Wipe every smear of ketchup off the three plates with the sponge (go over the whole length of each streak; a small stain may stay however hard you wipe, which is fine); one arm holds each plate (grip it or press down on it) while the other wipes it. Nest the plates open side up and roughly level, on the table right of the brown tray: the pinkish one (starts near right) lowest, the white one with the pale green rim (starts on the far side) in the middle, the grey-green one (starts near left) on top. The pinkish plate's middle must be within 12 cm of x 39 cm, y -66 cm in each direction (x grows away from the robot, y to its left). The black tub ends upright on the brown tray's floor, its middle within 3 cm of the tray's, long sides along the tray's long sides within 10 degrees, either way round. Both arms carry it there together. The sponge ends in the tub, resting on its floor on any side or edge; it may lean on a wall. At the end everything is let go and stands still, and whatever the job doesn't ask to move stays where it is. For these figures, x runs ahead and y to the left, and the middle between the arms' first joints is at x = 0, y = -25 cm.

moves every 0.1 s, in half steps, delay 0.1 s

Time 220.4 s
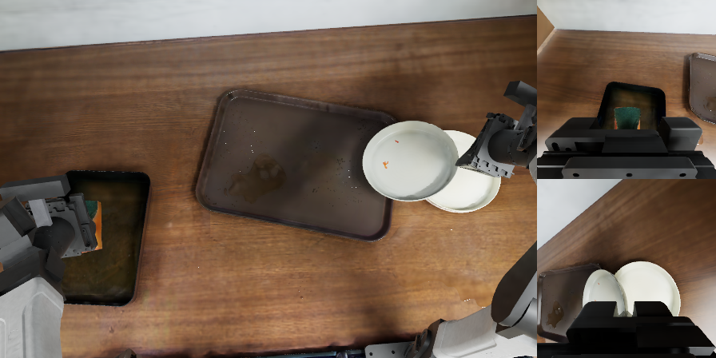C569 R591700333483585549590534472002 L411699303492574567599499513036

R567498514508482499498 L510510497502508499490
R535484516510484499498 L511512494502508499490
R518476517511488496499 L510514493499508498490
R509472516510492497499 L510514493499508498490
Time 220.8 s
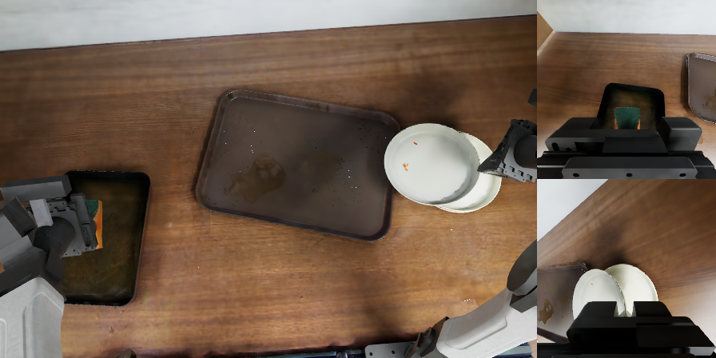C569 R601704333479585548590536476001 L411698304492573568599500512036

R509474516510494497499 L510514493499508498490
R509474516508494498499 L510514491499506498490
R509474516508496498499 L510514491499506498490
R509474516508496498499 L510514491499506498490
